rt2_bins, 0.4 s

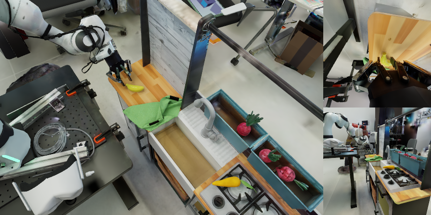R 527 148 37, 10 -57 -81, 98 18 -1, 40. Camera 306 -534 970, 27 42 -87, 84 -55 -1

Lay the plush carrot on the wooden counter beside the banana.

0 128 128 128 129 127 127 135
